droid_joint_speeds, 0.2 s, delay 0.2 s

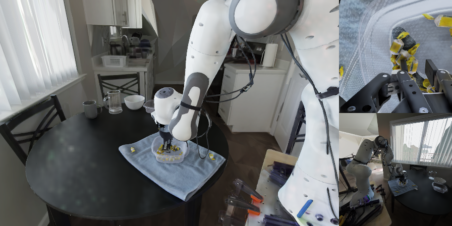R joints 31 35 -29 -132 -12 169 -3, 544 -37 30, 14 -31 -94, -36 87 -34, 28. Camera 139 569 548, 51 -76 -41, -83 -56 2

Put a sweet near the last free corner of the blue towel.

[0.04, 0.01, -0.03, -0.01, 0.10, 0.01, -0.08, 0.67]
